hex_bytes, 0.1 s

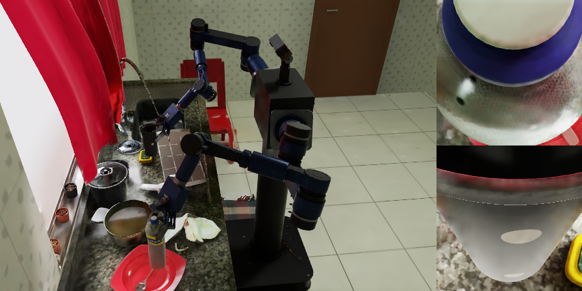R -307 988 1519, -68 66 -32, -43 0 91, 72. L -205 920 861, -46 82 -33, -58 0 81, 58. Base. Camera 1360, 0 56 83, 100 0 0

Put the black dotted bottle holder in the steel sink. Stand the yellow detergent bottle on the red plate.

8008008008008008004DB800800800800800800700800800800
